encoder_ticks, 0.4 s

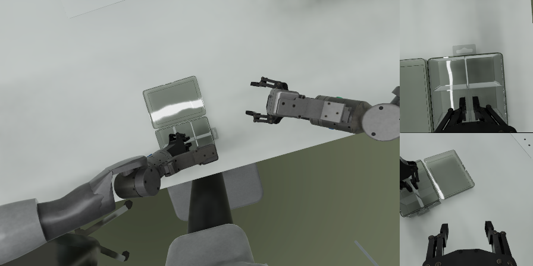R joints 80 88 -119 -119 49 8 22, 309 -195 182, 30 64 -71, 91 -42 0, 58. L joints -75 27 126 -111 -66 35 7, 228 -3 45, 0 -38 -93, -100 2 -1, 12. Camera 381 -93 762, -19 7 -98, -29 -96 -1
2954,3049,693,695,2602,2141,2301,58,1195,2359,3478,790,1302,2449,2125,12

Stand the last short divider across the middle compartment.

2954,3049,693,695,2602,2141,2301,59,1132,2410,3460,712,1273,2488,2109,52
